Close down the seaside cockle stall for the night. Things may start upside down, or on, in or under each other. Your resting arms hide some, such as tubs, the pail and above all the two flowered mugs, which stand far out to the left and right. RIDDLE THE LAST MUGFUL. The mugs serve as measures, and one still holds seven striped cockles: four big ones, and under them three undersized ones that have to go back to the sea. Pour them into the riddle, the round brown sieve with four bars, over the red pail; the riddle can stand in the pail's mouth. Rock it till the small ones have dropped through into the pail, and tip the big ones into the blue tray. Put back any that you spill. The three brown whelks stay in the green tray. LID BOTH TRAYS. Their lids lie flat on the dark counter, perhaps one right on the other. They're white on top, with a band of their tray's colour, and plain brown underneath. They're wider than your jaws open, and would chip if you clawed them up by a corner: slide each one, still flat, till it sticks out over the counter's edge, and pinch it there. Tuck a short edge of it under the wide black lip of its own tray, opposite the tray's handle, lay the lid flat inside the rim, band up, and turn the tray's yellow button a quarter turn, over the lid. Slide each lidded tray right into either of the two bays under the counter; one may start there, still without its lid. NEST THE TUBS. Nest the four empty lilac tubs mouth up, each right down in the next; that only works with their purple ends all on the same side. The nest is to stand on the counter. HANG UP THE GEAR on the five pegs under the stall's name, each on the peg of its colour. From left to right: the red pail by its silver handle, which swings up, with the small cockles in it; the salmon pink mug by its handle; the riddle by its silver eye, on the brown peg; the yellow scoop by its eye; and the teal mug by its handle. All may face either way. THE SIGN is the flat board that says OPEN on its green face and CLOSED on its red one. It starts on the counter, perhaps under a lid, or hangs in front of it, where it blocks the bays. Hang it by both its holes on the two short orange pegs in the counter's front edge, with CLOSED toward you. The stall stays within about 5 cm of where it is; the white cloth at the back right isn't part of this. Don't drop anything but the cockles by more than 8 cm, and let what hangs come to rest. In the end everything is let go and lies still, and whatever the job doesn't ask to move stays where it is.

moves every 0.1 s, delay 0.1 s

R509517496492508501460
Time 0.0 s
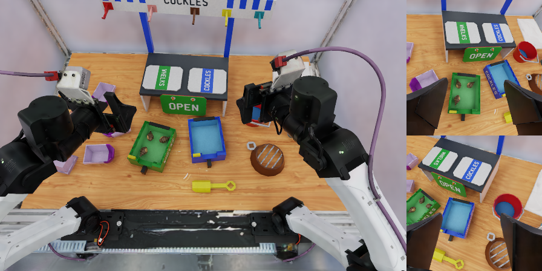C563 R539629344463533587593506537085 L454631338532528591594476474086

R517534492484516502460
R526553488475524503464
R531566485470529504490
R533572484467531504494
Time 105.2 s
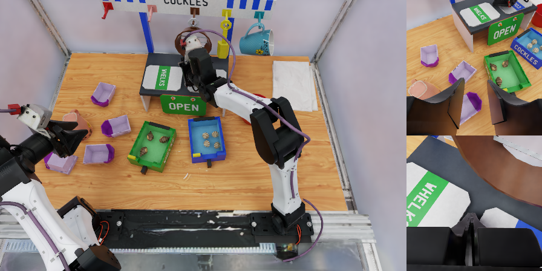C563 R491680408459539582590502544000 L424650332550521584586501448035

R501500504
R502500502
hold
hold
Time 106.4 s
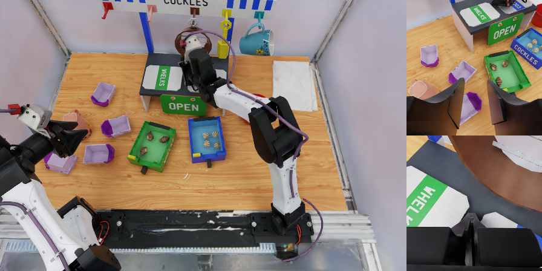C563 R491680410459537583590501544000 L424650332550521584586501448035

R474501498
R472500497
R477501495497500499500
R478501495497500499500
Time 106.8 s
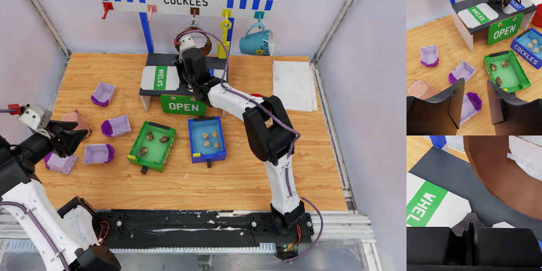C563 R486680412459535584590499544000 L424650332550521584586501448035

R480500494497500500500
R480500495497499500500
R482500494497499501500
R482500493497499501500
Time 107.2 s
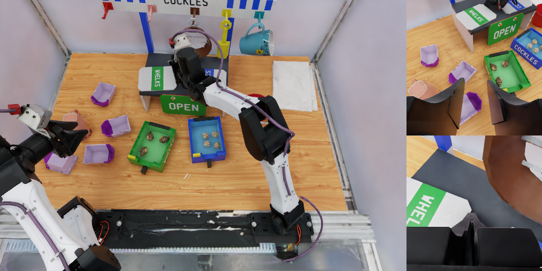C563 R483680412460536584590499544000 L424650332550521584586501448035

R481500493497499501500
R479499493497499501500
R478499494
R481499493
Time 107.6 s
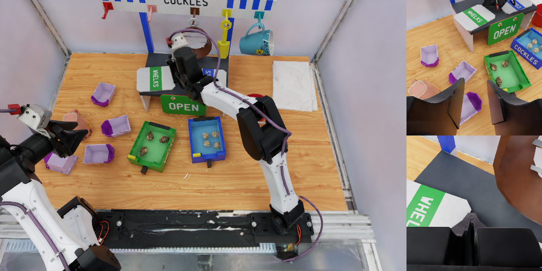C563 R480680412460536584590499544000 L424650332550521584586501448035

R485499493
R488499493
R488499493
R488499493
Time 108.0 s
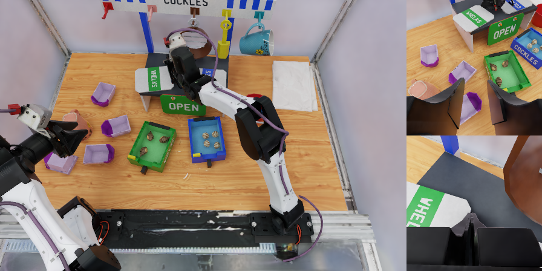C563 R479680412460536584590499544000 L424650332550521584586501448035

R489499493
R492499494
R496499497
hold
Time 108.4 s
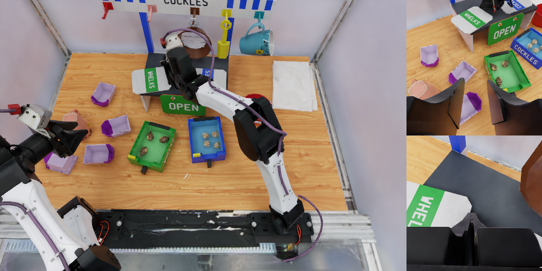C563 R476680410459538583590500544000 L424650332550521584586501448035

hold
hold
R509499501 L501497519502495502464
R516498500499500499500 L501494538505490504464
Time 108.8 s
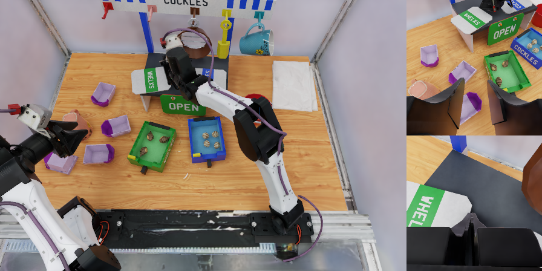C563 R476680410459538583590500544000 L424650332550521584586501449029

R519489499 L518498553505493504477
R519480496498500498500 L526497562506493503500
R518467497500500499500 L532501567504494501500
R517455499502500500500 L535506568502495500500
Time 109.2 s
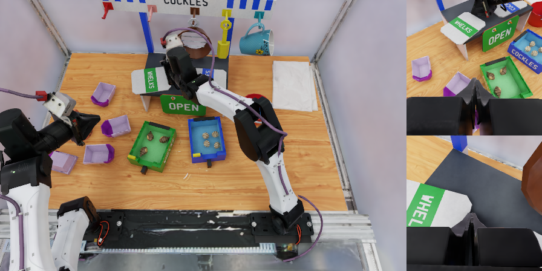C563 R477680410458540582589501545000 L436652343557523579581504441000

R523450494506500503500 L536509568502496500500
R529445488509499505500 L538507566503497501500
R543444474511499506500 L540500565505499501500
R552444465513498506500 L542491565507500501500
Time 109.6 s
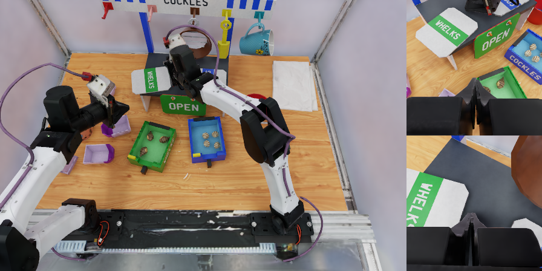C563 R481678405458545579589501546000 L451665360561533572577497436000

R556447461514497506500 L544486566509501500500
R557450460514497506500 L545491565507502500500
R556454459513497506500 L546496563505502500500
R555460457512496505500 L546498562504503501500
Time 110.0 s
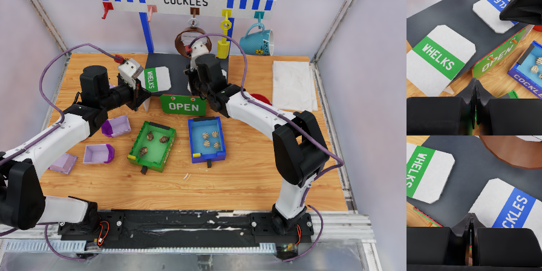C563 R499672390456542579588502547000 L466669377564536568573498432000

R554465455511496504500 L547498561503503501500
R554469454511495503500 L547500560502503501500
R553473453510494503500 L546500559503503501500
R553477451508494502500 L545502557502504501500
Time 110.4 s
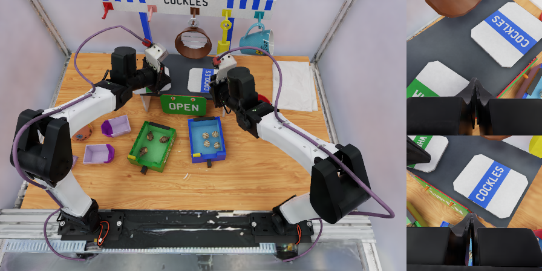C563 R516666376453538580587503549000 L481673396568538563569498427000

R551482448506493502500 L535506546503502501500
R549488444504492501500 L525509535503501500500
R546493441503490501500 L511513518
R543496439502488501500 L504513511503500501500
